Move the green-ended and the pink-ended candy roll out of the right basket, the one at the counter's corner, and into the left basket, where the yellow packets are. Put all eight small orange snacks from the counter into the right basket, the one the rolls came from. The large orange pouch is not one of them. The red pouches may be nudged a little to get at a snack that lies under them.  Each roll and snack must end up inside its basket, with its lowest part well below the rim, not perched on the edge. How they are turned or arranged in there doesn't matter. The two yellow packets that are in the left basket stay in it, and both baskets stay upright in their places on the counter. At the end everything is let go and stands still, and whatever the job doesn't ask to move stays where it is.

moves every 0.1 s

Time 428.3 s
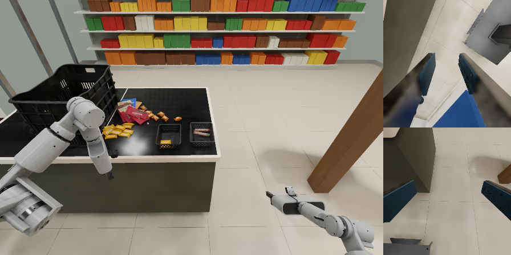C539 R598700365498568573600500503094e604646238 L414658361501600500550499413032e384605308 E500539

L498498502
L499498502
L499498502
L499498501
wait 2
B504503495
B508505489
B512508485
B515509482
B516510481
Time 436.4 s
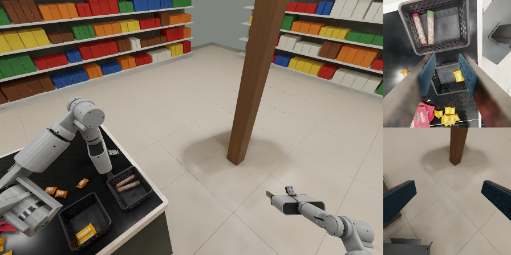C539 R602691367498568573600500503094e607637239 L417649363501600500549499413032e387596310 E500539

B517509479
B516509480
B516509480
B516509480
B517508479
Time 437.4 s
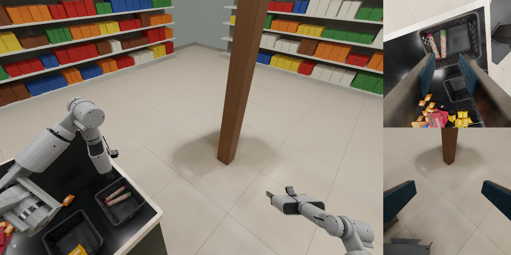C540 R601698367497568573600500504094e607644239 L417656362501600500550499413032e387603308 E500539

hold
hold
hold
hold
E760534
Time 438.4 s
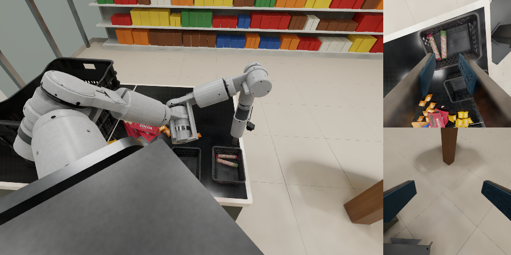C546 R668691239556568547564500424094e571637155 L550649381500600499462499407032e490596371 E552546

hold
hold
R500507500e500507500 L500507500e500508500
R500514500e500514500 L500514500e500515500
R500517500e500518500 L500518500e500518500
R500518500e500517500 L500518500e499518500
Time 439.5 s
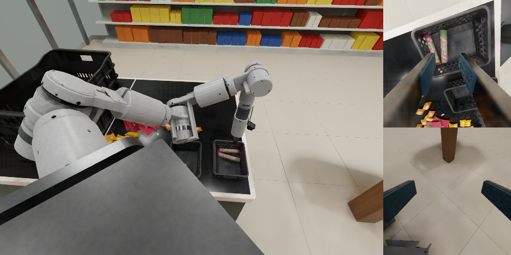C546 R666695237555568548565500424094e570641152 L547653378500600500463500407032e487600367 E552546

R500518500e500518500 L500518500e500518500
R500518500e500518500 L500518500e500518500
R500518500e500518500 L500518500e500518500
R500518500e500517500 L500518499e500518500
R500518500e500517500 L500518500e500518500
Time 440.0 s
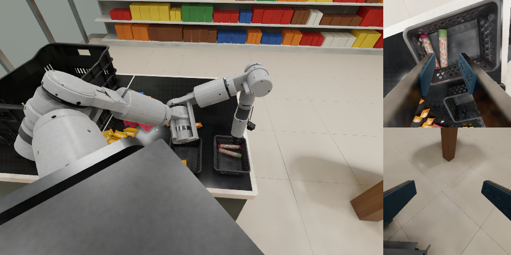C546 R665695236556568547564500424094e569641153 L548653379500600499462500407032e487600369 E552546

R500518500e500518500 L500518500e500518500
R500512500e500512500 L500512500e500512500
R500505500e500506500 L500506500e500506500
R500503500e500503500 L500503500e500503500
R500503500e500504500 L501502500e500503501
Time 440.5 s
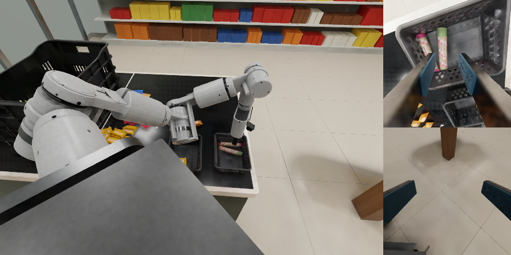C547 R669702236556568547564500424094e573647152 L551660378500600500462500407032e490607367 E552546

R500503500e500505500 L500503500e500504501
R500503500e500506500 L500503500e500505501
R500504500e500505500 L500504500e500504500
R500503500e500504500 L500503500e500503500
R500503500e500505500 L500503500e500504501
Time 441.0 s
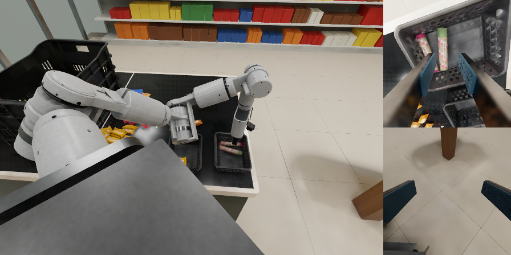C547 R669702236556568547565500424094e572647152 L551660378500600500462500407032e490607367 E552546

R500502500e501506500 L500502500e500504501
R500503500e501504500 L501503501e500504500
R500503500e500503500 L500503500e500503500
R500503500e500504500 L500503500e500504501
R500502500e500504500 L500502500e500503501
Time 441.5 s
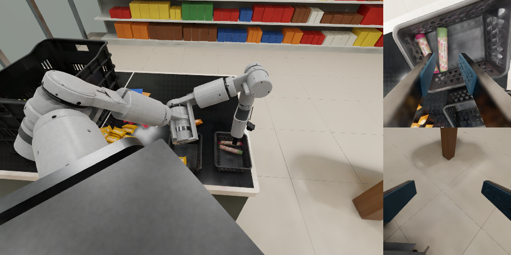C546 R664695237556568547564500423094e566640155 L547653380500600500462500408032e486600370 E552546

Re501504500 Le500503501
Re501504500 Le500503501
Re501504500 Le500502501
Re501504500 Le500502501
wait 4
L497510504501499500500
L493520508
L494530506
L497536504
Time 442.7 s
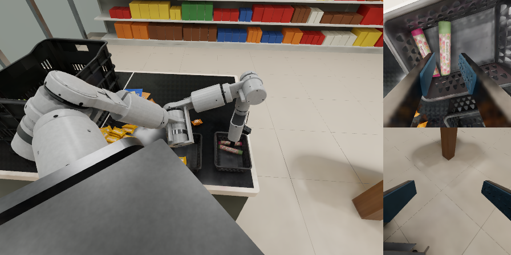C546 R664695237556568547564500423094e566640155 L545660382501600500462500407032e483603370 E552546

L498534502
L499530500
L500524500
L500519500
L499510499500499500468
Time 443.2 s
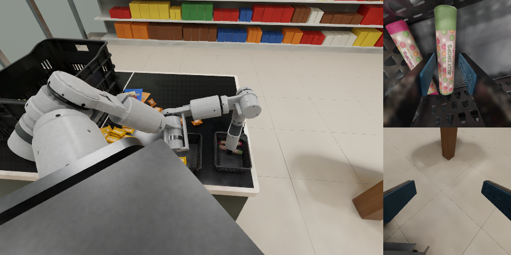C546 R664695237556568547564500423094e566640155 L545675383500600500463500407027e480608368 E552546

L500502499500499500468
L500501500500500500479
L500501500500500500479
L500500500500500500479
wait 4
L500488500
L500475500
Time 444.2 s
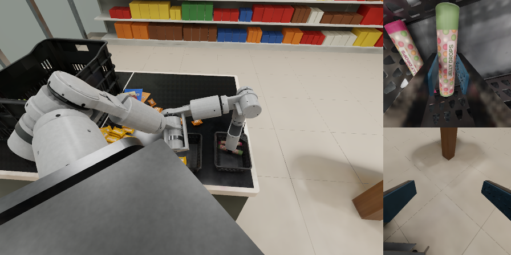C546 R664695237556568547564500423094e566640155 L544672382500600500463500407021e480608369 E552546

L498460501
L495450500
L479461501499502501490
L463475501497505502490
L450489500495509503490
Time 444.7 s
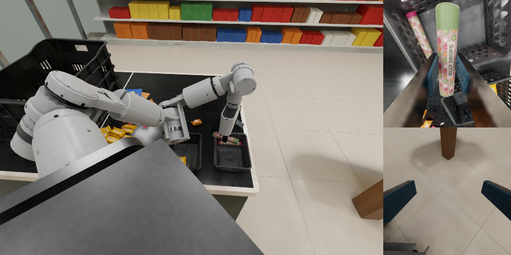C546 R664695237556568547564500423094e566640155 L533653383498600497458497410021e476604374 E552546

L443498500494512504490
L439501501493513505490
L439501501492513505490
L441503501493512504490e450498520
L443505500493511503490e445494520
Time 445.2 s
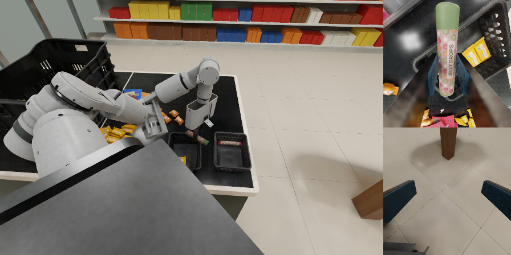C546 R664695237556568547564500423094e566640155 L501653383489598485438481424021e454607382 E552546

L457518500496506501490
L473530500500502499490
L486538500502501499490
L495543500504500498490e477514490
L498534500503500498490e483510492
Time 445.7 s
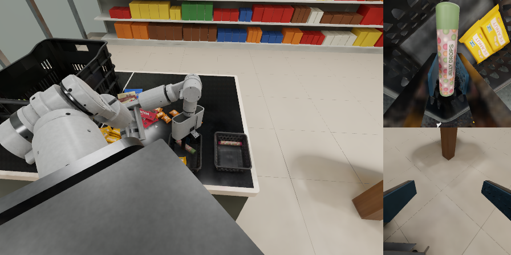C546 R664695237556568547564500423094e566640155 L491668383490599487435484426021e437612381 E552546

L498526499
L500514499501500499514
L500504500501500500510
L500500500500500500506
hold
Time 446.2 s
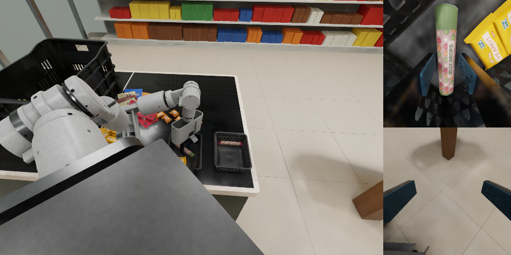C546 R664695237556568547564500423094e566640155 L491675383491599488434485426032e435613379 E552546

hold
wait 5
L500488500499500501500
L500474500498500502500
L505462501497500502500
L509454501496500503500
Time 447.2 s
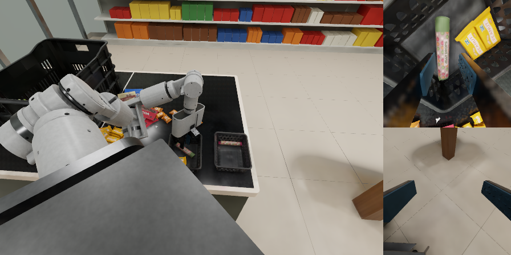C546 R664695237556568547564500423094e566640155 L491662383488598485435480427032e441609382 E552546

L527467504499495501500
L544483505503490499500
L553494505506484499505e539488501
L559501506508480498505e541490496
L559503507508479497505
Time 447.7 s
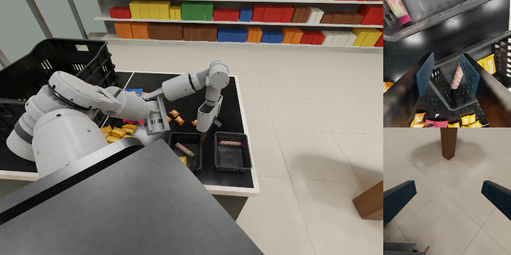C546 R664695237556568547564500423094e566640155 L516656386492599490459488410037e462603383 E552546

L561504505508477496500
L558503506507479496500
L555503505506483497500
L541502503504489498500
L527501502501494499500
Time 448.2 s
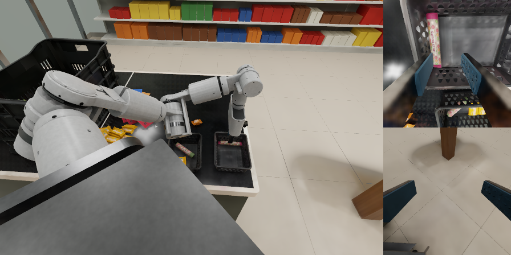C546 R664695237556568547564500423094e566640155 L543658388499600499488499401038e481599376 E552546

L514500501
L503500500
hold
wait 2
L495515503501500499500
L491529505
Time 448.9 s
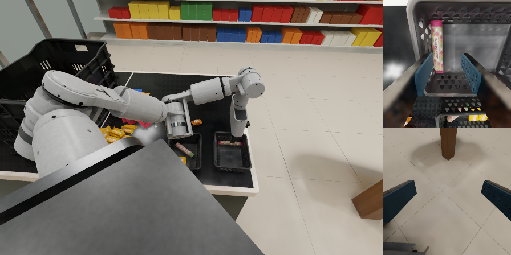C546 R664695237556568547564500423094e566640155 L544662389501600500490500400038e481599375 E552546

L492532503
L496530501
L499521500
L500512499
L499506494
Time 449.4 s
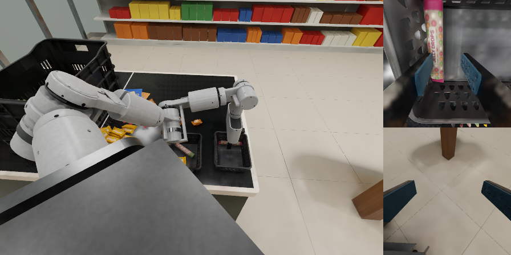C546 R664695237556568547564500423094e566640155 L543672390501600500491500400038e478604374 E552546

L499501491
L499501490
L499501489
L499497496
L499493503
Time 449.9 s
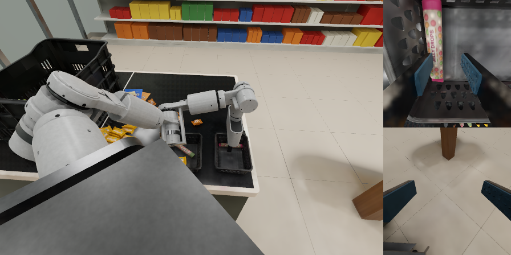C546 R664695237556568547564500423094e566640155 L543672386501600500490500400039e478605373 E552546

L500495508
L501499512
L501501508
hold
hold
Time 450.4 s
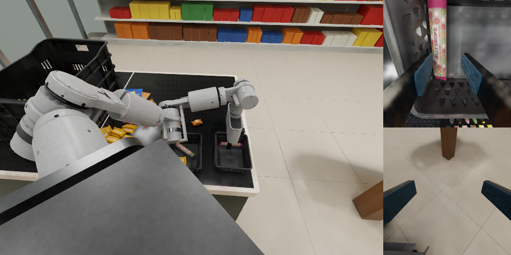C546 R664695237556568547564500423094e566640155 L543671389500600500490500400039e478604374 E552546

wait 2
L500505498
L500510497
L500512497
L499512497
L500507498500500500461
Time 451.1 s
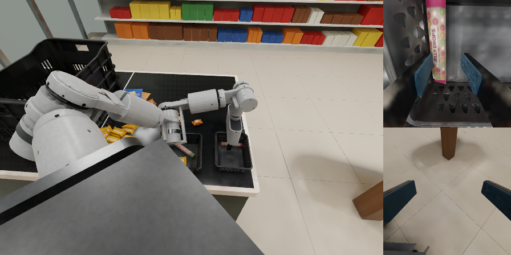C546 R664695237556568547564500423094e566640155 L543673390501600501490501400033e478605373 E552546

L500506499500500500461
L499505497500500500472
L499506494498500500485
L499502498499500500485
L498503496498500501485
